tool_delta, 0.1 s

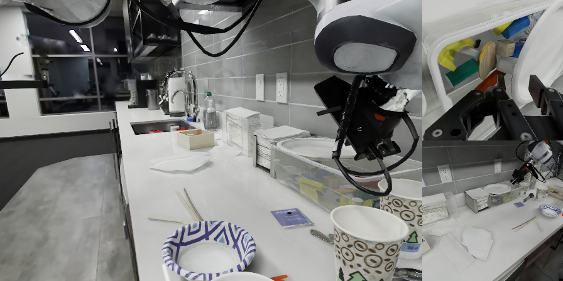R 299 152 551, 8 73 68, -21 -65 73, 34. Camera 302, -1 22 98, 100 4 0

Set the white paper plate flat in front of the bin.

R489502507497501502501
